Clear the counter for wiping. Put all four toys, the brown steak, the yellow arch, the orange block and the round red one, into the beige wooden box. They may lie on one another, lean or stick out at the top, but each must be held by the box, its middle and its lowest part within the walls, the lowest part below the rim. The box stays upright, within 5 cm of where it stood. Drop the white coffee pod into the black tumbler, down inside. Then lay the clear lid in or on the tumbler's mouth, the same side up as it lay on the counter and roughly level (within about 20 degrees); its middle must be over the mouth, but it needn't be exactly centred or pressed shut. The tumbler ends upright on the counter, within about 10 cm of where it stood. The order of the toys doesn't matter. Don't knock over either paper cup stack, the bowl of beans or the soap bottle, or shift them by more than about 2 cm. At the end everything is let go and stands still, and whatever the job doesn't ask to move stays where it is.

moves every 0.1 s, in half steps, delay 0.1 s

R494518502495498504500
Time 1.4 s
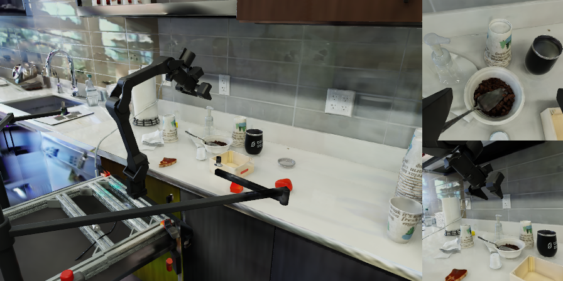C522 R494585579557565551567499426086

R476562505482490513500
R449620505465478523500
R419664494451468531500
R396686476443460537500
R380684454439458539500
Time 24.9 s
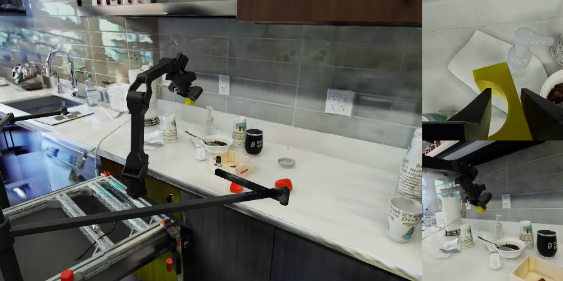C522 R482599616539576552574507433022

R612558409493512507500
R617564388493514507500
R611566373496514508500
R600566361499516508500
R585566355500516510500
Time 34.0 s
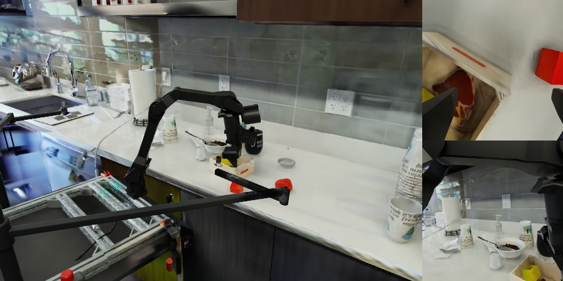C522 R528634514515599508468512406078

R492536431490546524500
R493522460493528515500
R498510484496512505500
hold
hold
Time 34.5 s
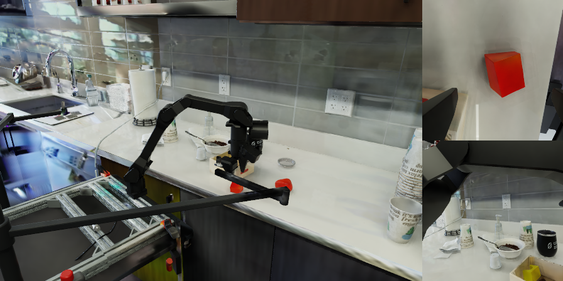C522 R526641502501600499442500418078

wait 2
R502512496500492500500
R501522492500486500500
R503526490500484500500
R502528496500492500500
R502528499
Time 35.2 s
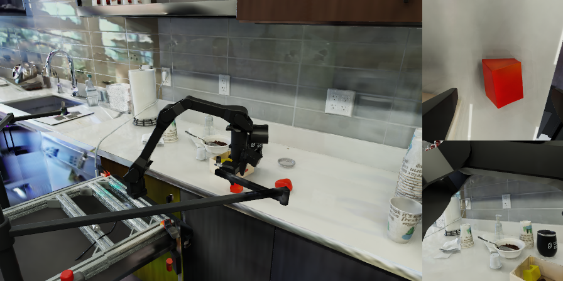C522 R527645500501600499449500414078

R500530500
R500530500
R500522500
R500508500
hold
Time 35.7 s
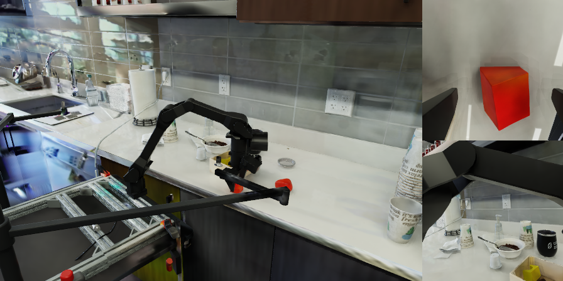C522 R527651500501600499450500414078

R500500500500500500495
R501500502500500500495
R500500500500500500492
R500500500500500500492
R500500500500500500492
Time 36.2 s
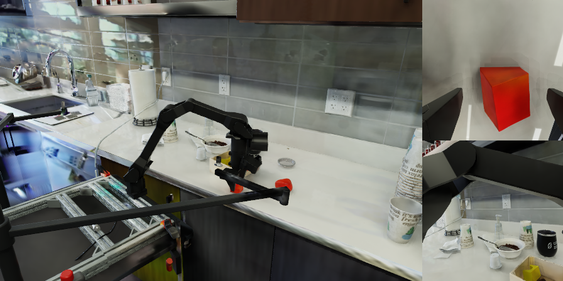C522 R527652500501600499450500414064

R500500500500500500492
R500500500500500500492
R500498500500500500492
R500498500500500500492
R500500500500500500495
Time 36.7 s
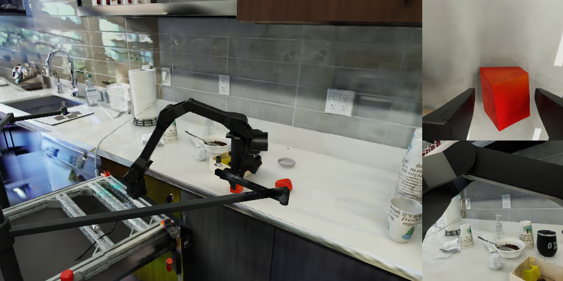C522 R527651500501600499450500414043

R500500500500500500492
R500500500500500500492
R502500499500500500492
R500500500500500500492
R501500502500500500495
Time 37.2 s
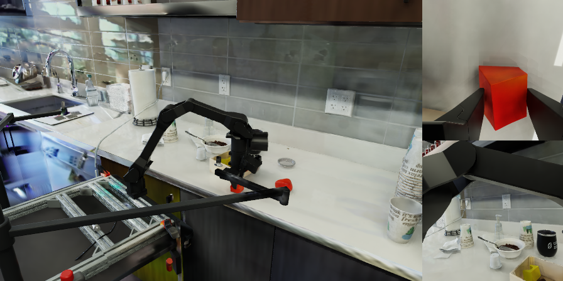C522 R527651500501600499450500414032

R498502501500500500492
R500502500500500500495
R500498500500500500495
R499486498500500500506
R498478501
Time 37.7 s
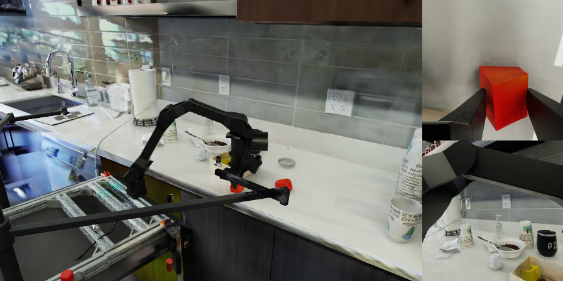C522 R527651500501600499450500414030

R500472500
R500468500
R500468500
R500480500
R500480500
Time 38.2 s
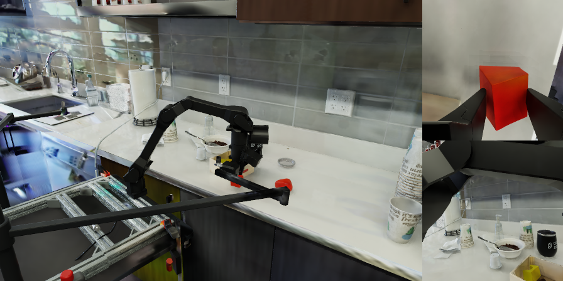C522 R527644500500600499450500414030

R498478501500500497500
R500470500498500494500
R499470498
R500474500499500496500
R500474500
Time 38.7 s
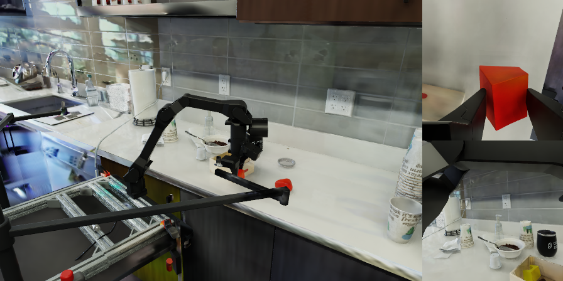C522 R527638500503600499450501414030

R500472500499500496500
R500468500498500494500
R500470500499500496500
R500474500499500496500
R500486500
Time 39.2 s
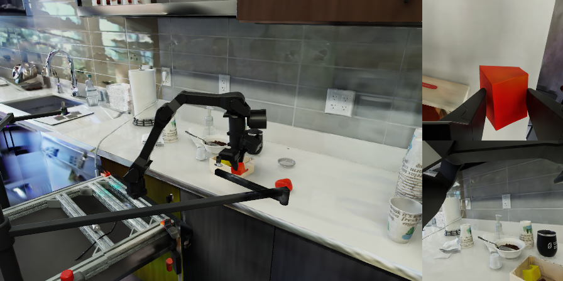C522 R527631500507600498450502414030

hold
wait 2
R503500508500494500500
R509500523500480500500
R517500544500462497500
R522500568500446497500
